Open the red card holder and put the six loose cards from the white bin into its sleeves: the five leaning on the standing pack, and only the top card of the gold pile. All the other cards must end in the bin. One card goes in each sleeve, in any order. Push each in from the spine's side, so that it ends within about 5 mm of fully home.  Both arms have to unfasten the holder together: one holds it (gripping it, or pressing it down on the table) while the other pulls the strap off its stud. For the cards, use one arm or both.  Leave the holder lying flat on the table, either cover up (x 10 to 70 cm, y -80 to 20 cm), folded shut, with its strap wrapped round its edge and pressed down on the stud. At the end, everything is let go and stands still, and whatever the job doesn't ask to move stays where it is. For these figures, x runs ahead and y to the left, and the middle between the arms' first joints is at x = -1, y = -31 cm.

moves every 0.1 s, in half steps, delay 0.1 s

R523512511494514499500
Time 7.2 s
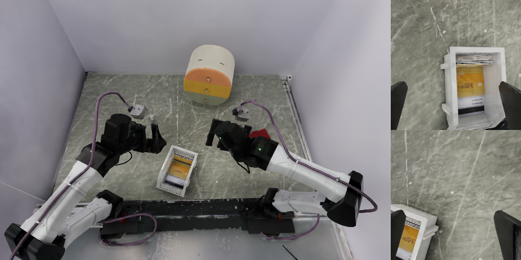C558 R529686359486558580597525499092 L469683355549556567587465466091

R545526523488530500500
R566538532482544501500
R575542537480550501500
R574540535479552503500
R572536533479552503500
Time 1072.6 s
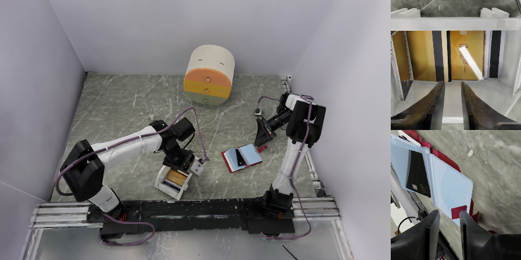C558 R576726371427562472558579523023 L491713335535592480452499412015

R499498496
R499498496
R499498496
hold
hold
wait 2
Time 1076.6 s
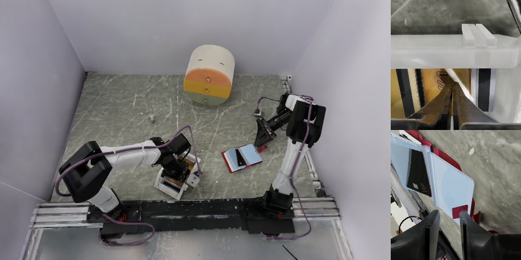C558 R576726371427561471557579522023 L490729327539590479452500413000

L497494506506498499500
L497496506506498499500
L497498506506498499500
L497498506506498499500
L497498506506500499500
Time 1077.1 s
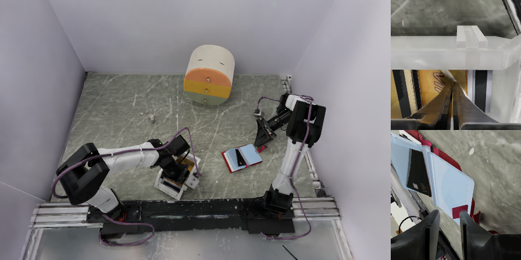C558 R576726371427561471557579522023 L490729327540590479452501412000

L497498506506500501500
L497496506506500501500
L497496506
L497496506
L497496506
L497496506
L497498506
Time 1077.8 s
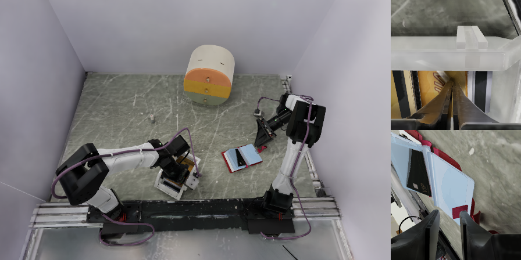C558 R576726371427561471557579522023 L490729327540590480452502412000

L497498506
L497498504
hold
hold
hold
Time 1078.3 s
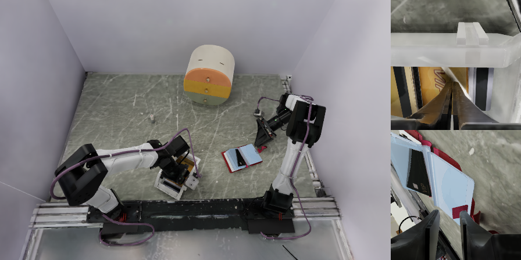C558 R576726371427561471557579522023 L489729328539590482452503412000

hold
hold
L502498500500500498514
L502498498500500498508
L502498498500500498506
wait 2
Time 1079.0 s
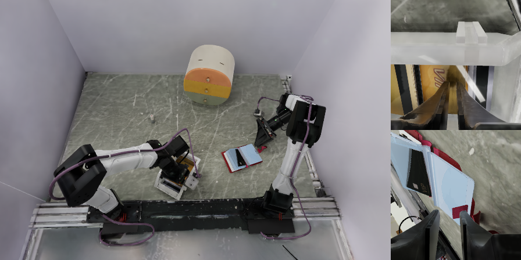C558 R576726371427561471557579522023 L489729328539590482452504412005

hold
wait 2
L500502500498500500506
L500500500498500500506
hold
hold
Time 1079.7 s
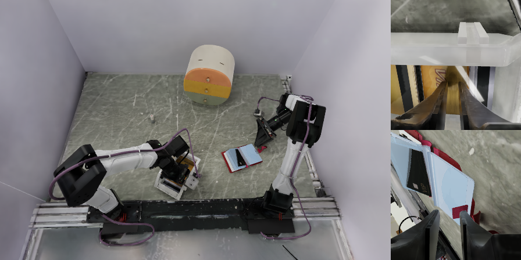C558 R576726371427561471557579522023 L489729328540590483452504412010

hold
hold
L500500498498500500506
L501500496498500502506
hold
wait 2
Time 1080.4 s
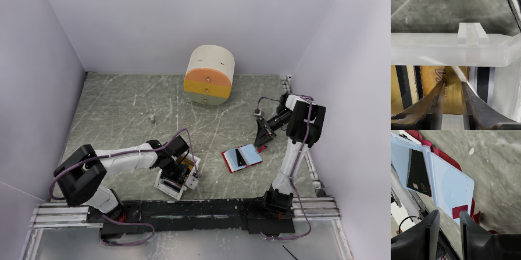C558 R576726371427561471557579522023 L489729328540590482452504412016

hold
L500502500498500500506
L500500500500500500506
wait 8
L501500504500500500493
L503500507500500500493
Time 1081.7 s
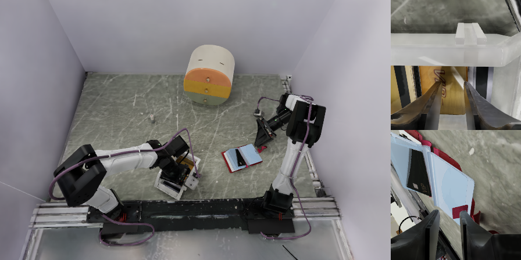C558 R576726371427561471557579522023 L489729328540590482452504412020

L505500507500500500489
L507496509500500500493
L507496509500500500487
L506494511500500500491
L503498508
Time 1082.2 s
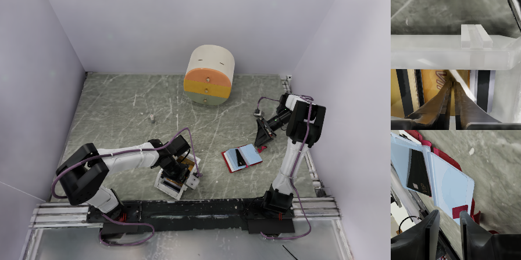C558 R576726371427561471557579522023 L490729328539590481452503412001

L501500506
L501502506
L501504506
L501504506
L501502506
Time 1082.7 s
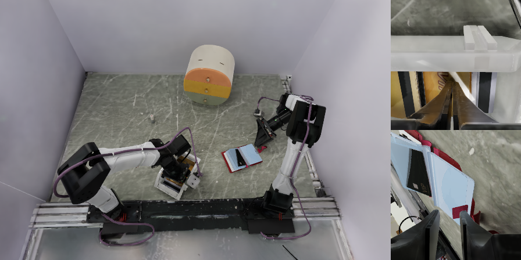C558 R576726371427561471557579522023 L490729328538590481452502412000

L501502506
L501502506
L501502506
L501500506
L501502506
L501500504
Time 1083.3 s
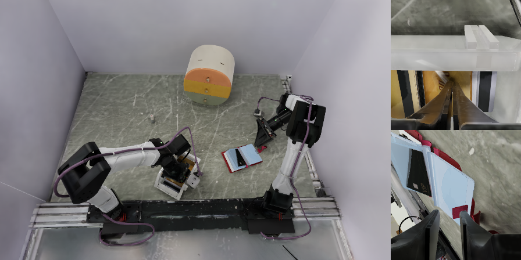C558 R576726371427561471557579522023 L490729329539590481452502412000

hold
hold
hold
L500502502502500498514
L500502502502500500507
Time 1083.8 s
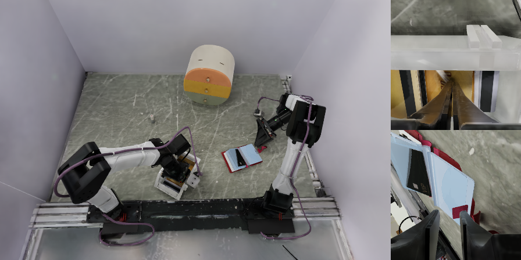C558 R576726371427561471557579522023 L490729329540590481452503412001

L498502500502500500506
L495502495
L495502495
L495502495
L495502495
L495502495
L495502495
L494502497
L494502497
L494502499
L494502497500498502507
L494502499500498502507
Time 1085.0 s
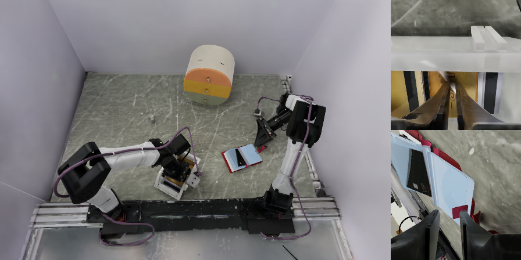C558 R576726371427561471557579522023 L491729330541590482452505413006

L494502497498500502505
L493502495
L495502493
L495502493
L495502493495500503505
L495502493495500503505
L499500496
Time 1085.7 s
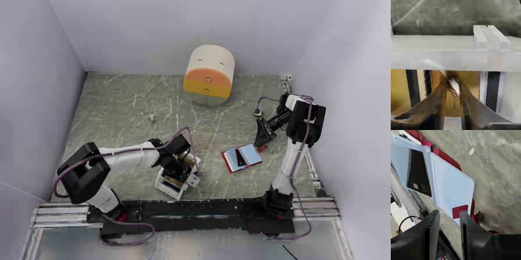C558 R576726371427561471557579522023 L491729330541590483452505412014

L499500496
L499500496
L499500496
L499500496
hold
hold
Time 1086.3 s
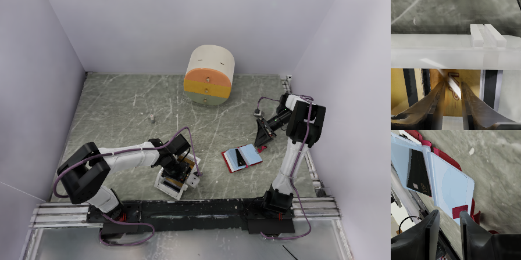C558 R576726371427561471557579522023 L490729329540590482452504412015

L504500501
L506500503
L506500503
L508500503
L506500503
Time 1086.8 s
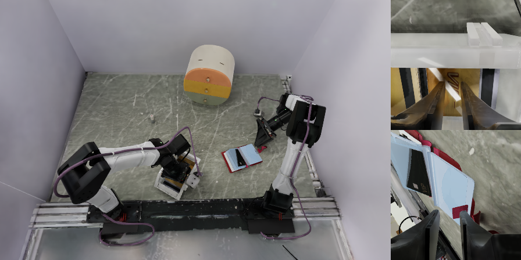C558 R576726371427561471557579522023 L490729329539590481452503412015

L506500503
L504500503
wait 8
L504500501500500498508
L504500501500500498508
L502500498500500498505
hold
hold
hold
hold
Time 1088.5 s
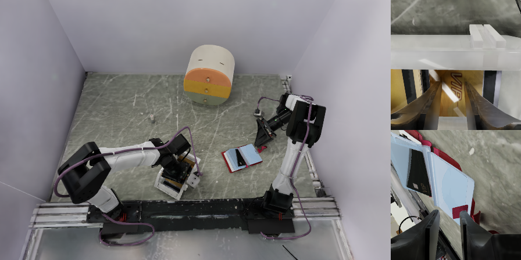C558 R576726371427561471557579522023 L490729329540590482452503412022

hold
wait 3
L498500500502500500508
L498500500502500500507
L496500499500500502506
L492502499
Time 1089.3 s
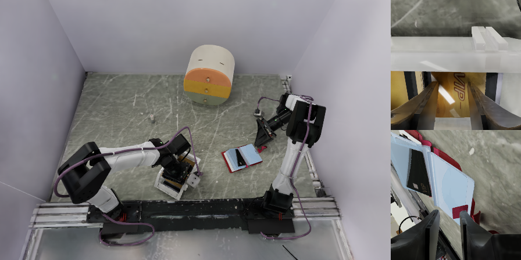C558 R576726371427561471557579522023 L491729330541590482452504413028

L492500499
L494502497
L494502497
L494500497
L494500499
L496500499
L498498500
L500496500
L500492500
L502490502
L501490504502500500493
L503490507507500497493
L507490507509500495487
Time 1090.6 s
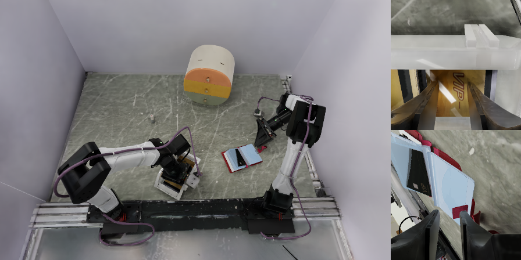C558 R576726371427561471557579522023 L490729328539590480452501413023

L507490509511498494491
L505490511511498494488
L508490511513498494493
L510490514513498492487
L512490516515498492491
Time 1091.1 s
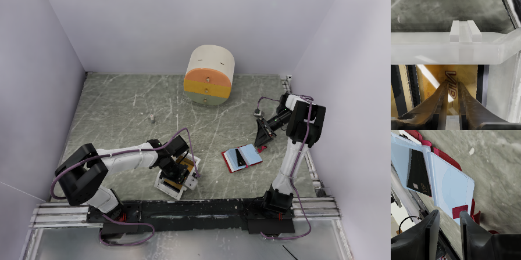C558 R576726371427561471557579522023 L488729327538590480451501413003

L514492518515498492500
L516494518513498492500
L517494521513498492500
L517494521513496492500
L517492521511496492500
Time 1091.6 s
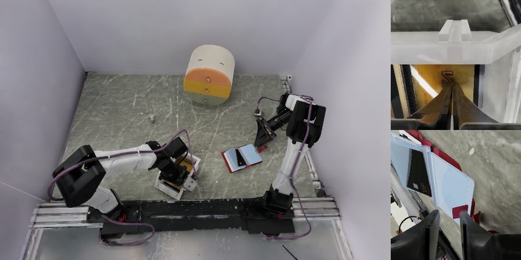C558 R576726371427561471557579522023 L488730326539590481451503413000

L517492521511498492500
L517492521511498494500
L515492520511498494500
L515492520511498494500
L515492520511498494500
L516494518511498494500
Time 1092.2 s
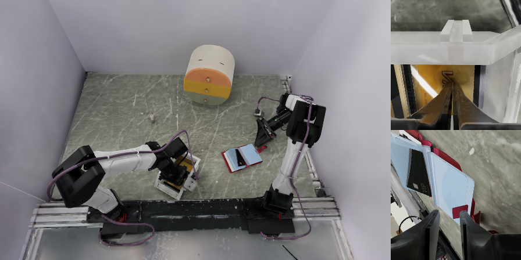C558 R576726371427561471557579522023 L488730327539590483452504412000

L512494514507500493500
L509494507505500495500
L506496503
L502496500
L498498498
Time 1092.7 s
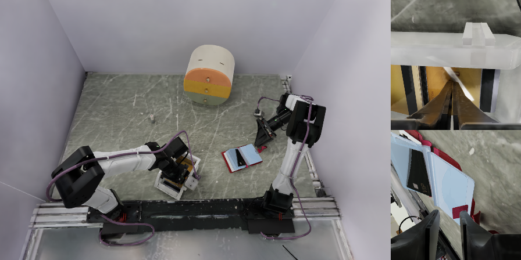C558 R576726371427561471557579522023 L490729329542590487453510413000

L499498496
L499498494
L499498494
L499498496
L497500495
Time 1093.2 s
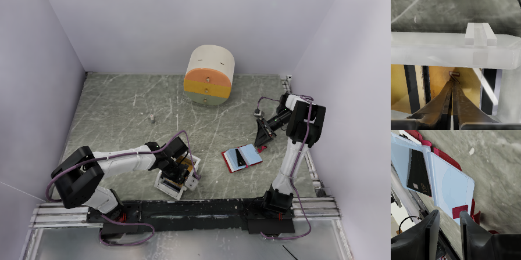C558 R576726371427561471557579522023 L490729329542590488453510413000

L497500493
L499500494
L499502494
L499502496
L499504496
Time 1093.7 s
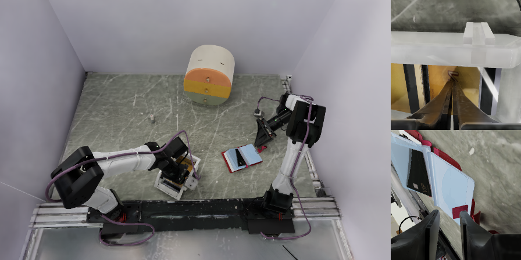C558 R576726371427561471557579522023 L490729329542590487452510413000

L499504496
L499504496
L499504496
L501504496
L500504498
hold
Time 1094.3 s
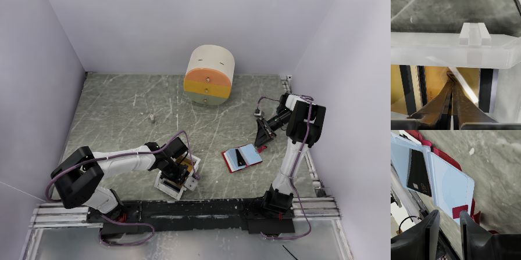C558 R576726371427561471557579522023 L490729329542590486452509413000

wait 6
L502500502500500500514
L502500502500500500507
L502500502500500500506
hold
hold
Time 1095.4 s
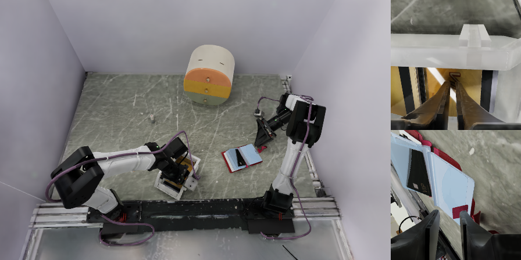C558 R576726371427561471557579522023 L490729329543589486452509413005

hold
hold
L498502500500500502505
L498502500500500502505
hold
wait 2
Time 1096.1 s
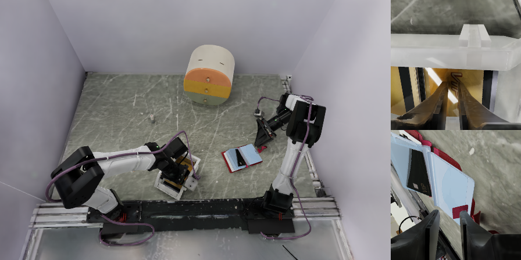C558 R576726371427561471557579522023 L490729329543589486452509413009

hold
L498500500500500502505
L498500500500500502505
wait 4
L498500500500500502505
L498500500500500502505
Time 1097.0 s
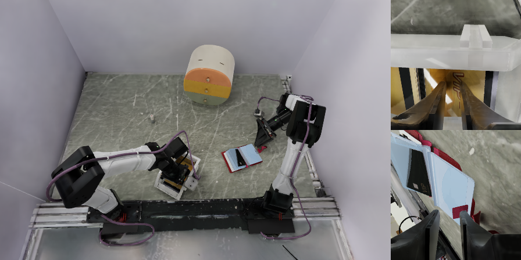C558 R576726371427561471557579522023 L490729329542590486452509413014

hold
hold
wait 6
L500500502502500500505
L500500502502500500505
hold
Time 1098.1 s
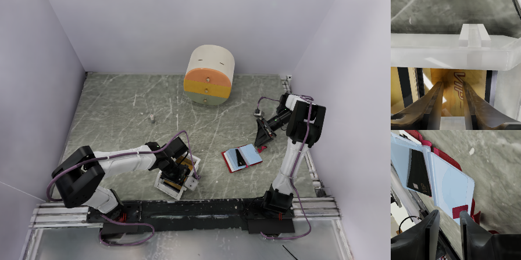C558 R576726371427561471557579522023 L490729329542590486452508413021

hold
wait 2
L500500500500500498505
L500500500500500498505
hold
hold
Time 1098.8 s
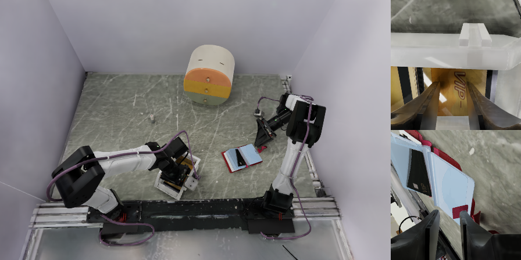C558 R576726371427561471557579522023 L490729329541590486452508413026

hold
hold
L500500500500500498505
L500500498500500500505
hold
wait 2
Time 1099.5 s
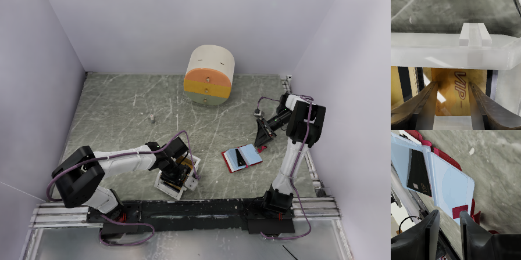C558 R576726371427561471557579522023 L490729329542590486452508413030

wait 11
L500498500
hold
L500496500
L500496500
L500496500
L500496500
L500496500
hold
hold
L502496500
L504496503
L504496503
L504496503
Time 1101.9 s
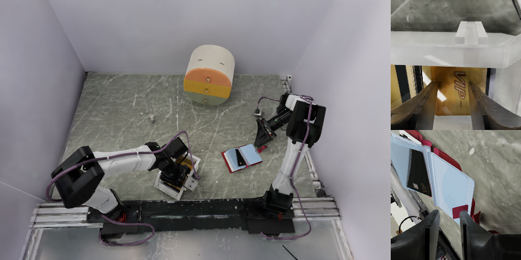C558 R576726371427561471557579522023 L489729328541590486452508413030

L506496503
L506496503
L506496503
L506494503
L505494505
L505494505
L507492505
L507494505
L505496505
L505498505
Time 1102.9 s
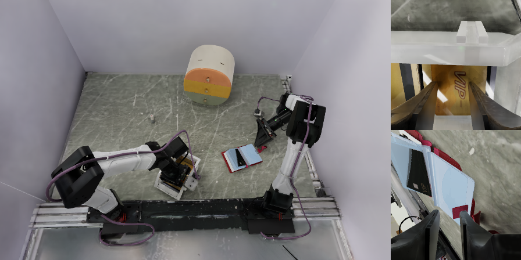C558 R576726371427561471557579522023 L489729328540590486452507413030

L505498505
L505498505
L504498503
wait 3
L502500500500500498508
L502500500500500498508
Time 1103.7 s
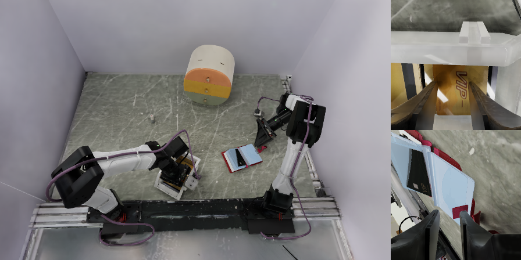C558 R576726371427561471557579522023 L489728329541590486452508413032

L502500500500500498505
hold
hold
hold
L500500498500500498506
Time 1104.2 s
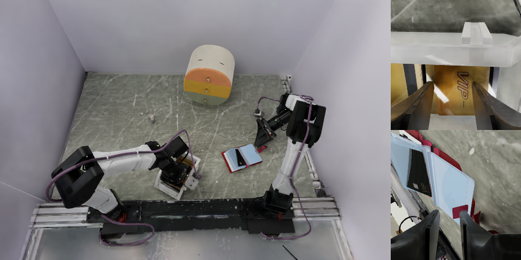C558 R576726371427561471557579522023 L490728329541590486452508413037

L500500498500500500506
hold
L498502498
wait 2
L496502497498500500505
L496502497498500500505
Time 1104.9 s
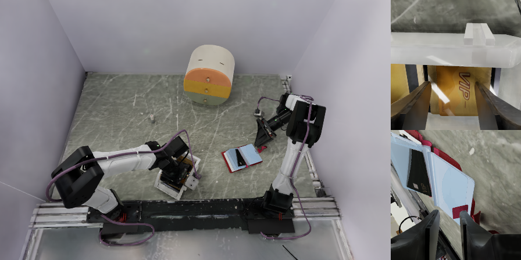C558 R576726371427561471557579522023 L490728329542590487452509413044

hold
L499502496
L499502496
L499502496
L499502496500500500506
L498502498500500500506
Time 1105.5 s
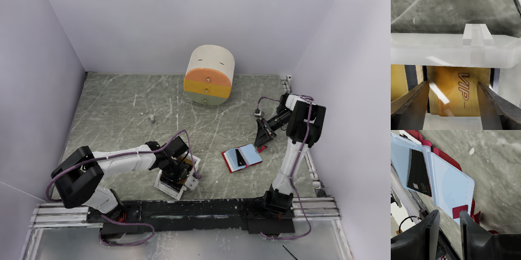C558 R576726371427561471557579522023 L490728329542590486452509413049

L498500500500500500505
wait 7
L502496502498500502500
L502492502493500503500
L503492505491500505489
L505494507491500505489
